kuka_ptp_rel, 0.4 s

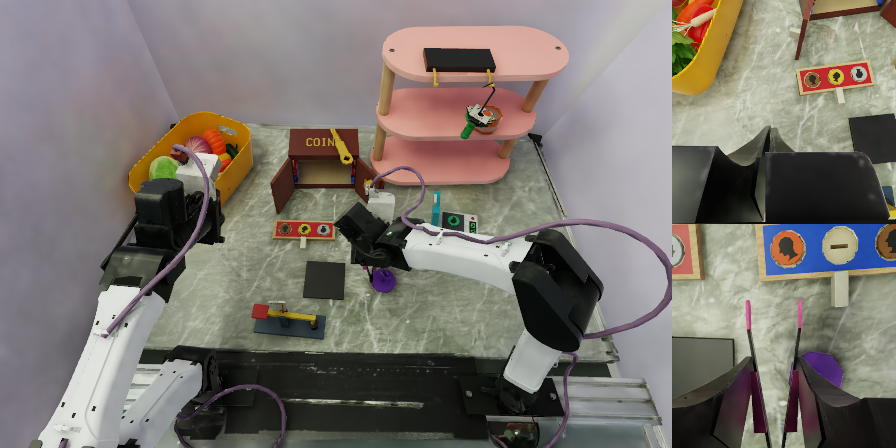R joints 52 102 68 -29 30 46, 288 -27 76, 64 2 -77, -1 -100 -3, 36. L joints -5 47 50 -34 4 2, 271 276 233, 86 -13 -50, -15 -99 1, 0. Camera -144 44 846, 55 1 -83, 2 -100 1

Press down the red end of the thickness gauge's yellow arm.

R: PTP_REL {A1 -0.07, A2 -0.31, A3 -0.46, A4 0.39, A5 -0.07, A6 -0.29}
R: GRIP(34.9)
